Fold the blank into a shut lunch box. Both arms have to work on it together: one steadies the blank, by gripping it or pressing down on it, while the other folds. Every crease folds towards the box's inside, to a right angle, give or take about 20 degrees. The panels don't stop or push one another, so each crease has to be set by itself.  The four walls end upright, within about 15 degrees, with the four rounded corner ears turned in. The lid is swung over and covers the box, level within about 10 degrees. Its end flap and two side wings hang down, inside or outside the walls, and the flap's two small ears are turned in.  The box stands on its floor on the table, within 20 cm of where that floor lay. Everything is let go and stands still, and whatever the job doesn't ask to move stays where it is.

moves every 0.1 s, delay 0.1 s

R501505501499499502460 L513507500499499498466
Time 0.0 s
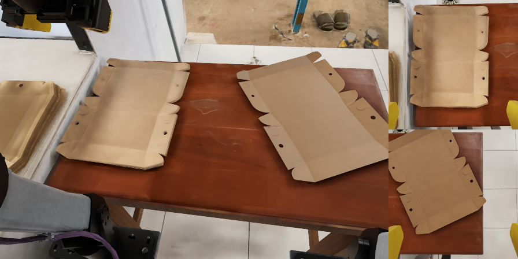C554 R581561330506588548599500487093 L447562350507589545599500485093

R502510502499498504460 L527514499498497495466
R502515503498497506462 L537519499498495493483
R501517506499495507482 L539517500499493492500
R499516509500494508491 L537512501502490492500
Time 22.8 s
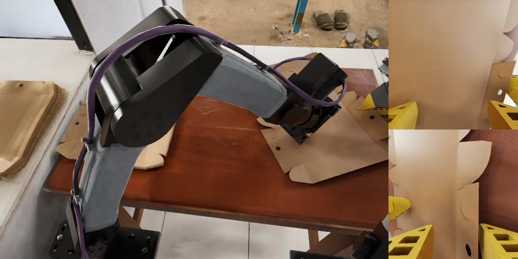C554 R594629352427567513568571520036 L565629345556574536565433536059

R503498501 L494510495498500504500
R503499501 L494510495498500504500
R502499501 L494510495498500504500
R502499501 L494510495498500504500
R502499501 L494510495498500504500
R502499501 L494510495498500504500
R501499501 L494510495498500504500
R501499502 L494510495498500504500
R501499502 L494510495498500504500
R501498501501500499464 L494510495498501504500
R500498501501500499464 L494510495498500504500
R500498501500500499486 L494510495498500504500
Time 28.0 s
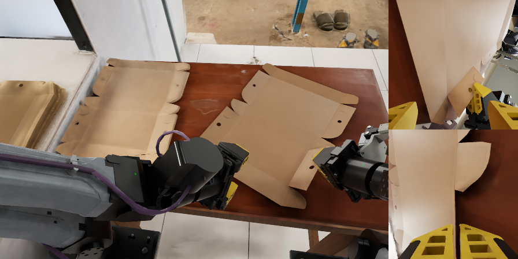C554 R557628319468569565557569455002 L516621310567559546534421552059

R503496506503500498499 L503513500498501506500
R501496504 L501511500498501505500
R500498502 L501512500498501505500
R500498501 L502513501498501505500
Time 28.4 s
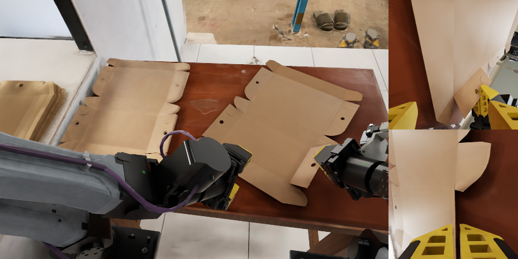C554 R558628320470568567557569456002 L517623311565561545536423552059

R499498501 L503514501498501506500
R499498501 L502511500498501505500
R499498501 L500507500499501504500
R499498501 L499506500
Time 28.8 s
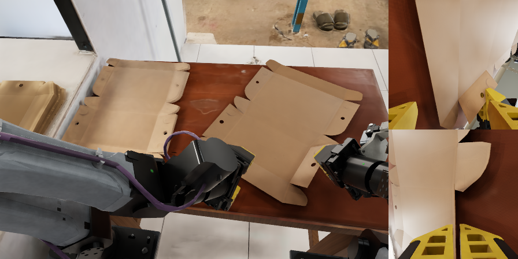C554 R558628320470568567557569456002 L518625311563564545539424553059

R499498501 L498507499499501503500
R500498501 L497508499499501503500
R500498501 L497508499499501503500
R500498501 L498507499499501503500
R500498501 L498506499
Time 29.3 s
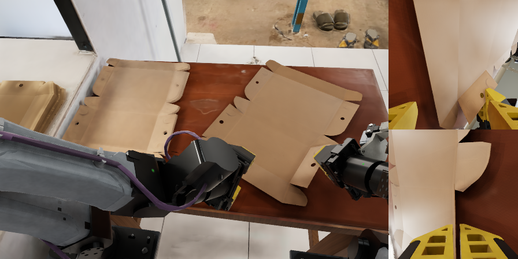C554 R558628320469568567557569456002 L518626311562564544539425553059

R500497501 L499504499
R500498501 L499502499
R500498501
hold
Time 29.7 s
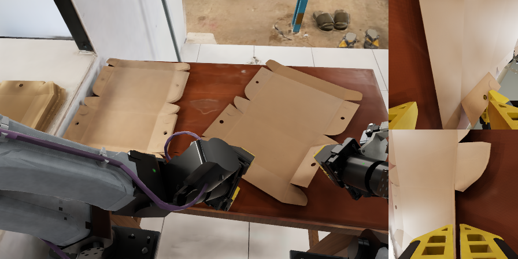C554 R558627321470568567558569456002 L518627311562565544540426553059

hold
hold
hold
hold
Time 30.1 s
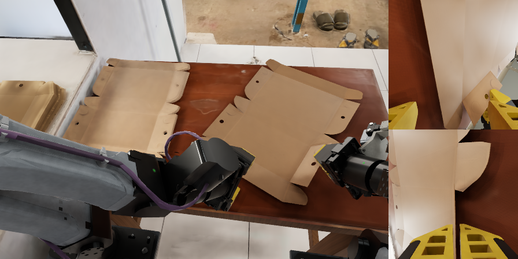C554 R558627321469568567558569457002 L518627311562565544541426553059

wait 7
R500501499500500502499 L501501502
R500502499499500504499 L503502504499500502500
R500503500499500505499 L506502506499501503500
R501502500500500503499 L508502506499501503500
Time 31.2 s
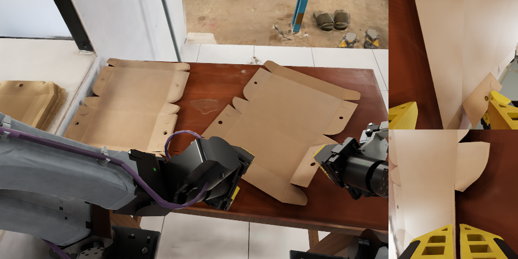C554 R557628320467568566556570456002 L518627312561566544541427554059

R501499502 L508502506499500503500
R501498502 L505504503
L502503501
L500503500
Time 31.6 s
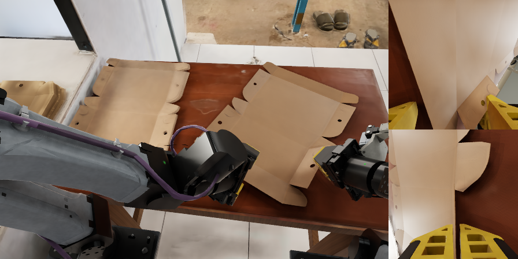C554 R557628320465568565555571456002 L520627314560567543542428554059

hold
hold
hold
hold
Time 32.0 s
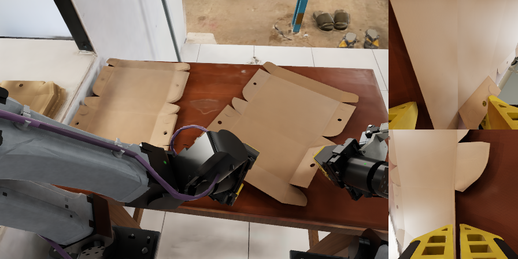C554 R557628320465567566555571456002 L520628314559568543543428555059

hold
hold
hold
hold
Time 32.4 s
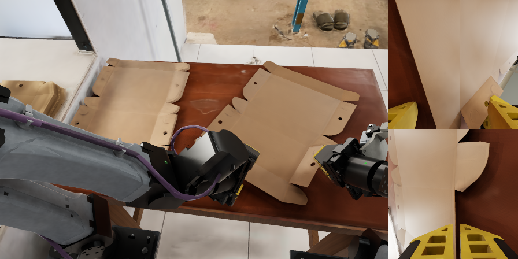C554 R558628321466567566555571457002 L520628314559568543543428555059

R500502499
R500502499 L500501500500499501500
R500502499 L501503500500498501500
L502503501499497502500
R500501499 L503503503500497501500
R499501498 L502500505500496501500
R499501498 L502499506500496500500
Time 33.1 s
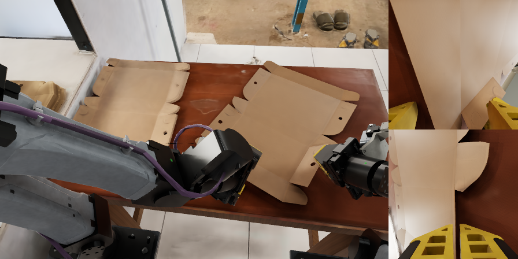C554 R558628321466567566555571457002 L522629314558569543544429555059

R499501498 L501495507501496498500
R500501498 L501491508501495497500
R500503498 L502487510502495495500
R499506498500500501499 L504483511502495494500
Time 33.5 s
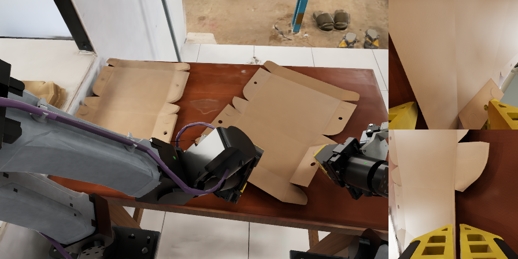C554 R558628321466567566555571457002 L523628315558569543543429556059

R499508498 L506485514502494495500
R499510498 L510486517502494495500
R498507498 L512483519502493494500
R497506498 L512482520502493494500
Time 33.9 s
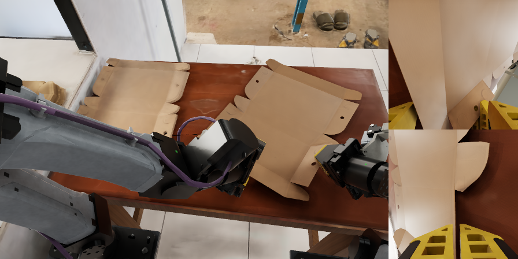C554 R558629321467566568555572457002 L525625319558568546540428556059

R497504497 L511483518502494494500
R497506496 L509486516502494495500
R496506495 L507491513502495497500
R496506495 L505494510501496497500
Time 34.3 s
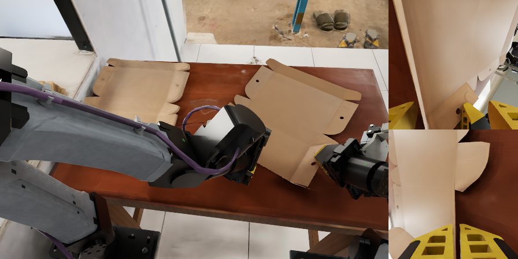C554 R559629322467565568555572458002 L528622323558565548536426557059

R496505495 L503495508501496497500
R497505495498500502499 L502495506501496497500
R497505495498500502499 L502495505501497497500
R497505495498500502499 L502494505501497497500
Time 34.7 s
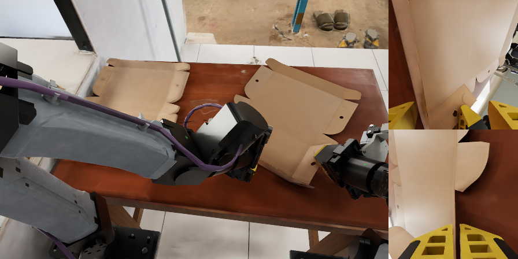C554 R558629322466565568555573458002 L528622324558566549536426557059

R497505496497500502499 L493494501501497497500
R498504496497500501499 L483495496501497497500
R499504496 L476496499502505501500
R500503497 L470498503503512504500
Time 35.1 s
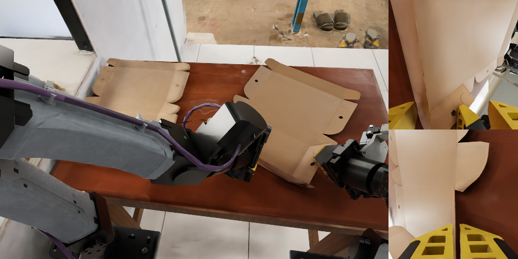C554 R558629322466564569555573459002 L526620324559564550534425557059

R499503496 L470504506503520509500
R499503497 L472510500502526512500
R499503497 L475513494502530513500
R500503497 L476513491502533512500
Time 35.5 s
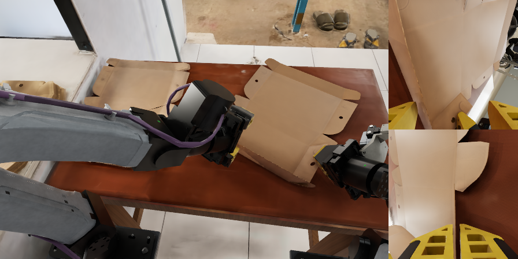C554 R558629322466564569554573459002 L517619332559567545546426550059

R500502498 L479511491502534512500
R500502498 L481507492502535511500
R499502498 L486504494502535509500
R500502498 L487504496502535509500
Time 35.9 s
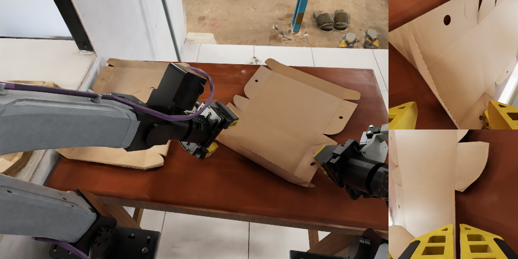C554 R558629322466564569554573459002 L509621335561573532564432535059

R500502498 L485510496500535510500
R500502498 L484511494499535510500
R500502498 L498508497499529507500
R500502498 L513505498498522503500
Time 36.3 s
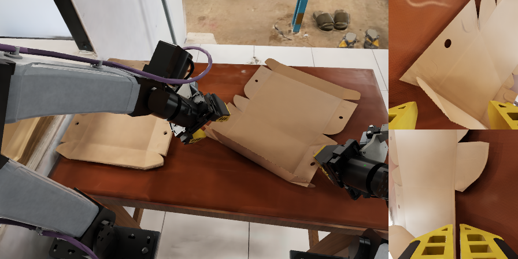C554 R558629322466564569554573459002 L504623341559579518578439515059

R500502498 L523503496497517500500
R500502498 L525501495497514499500
R500501498 L526500489497513499500
R500501498 L525500484497512499500
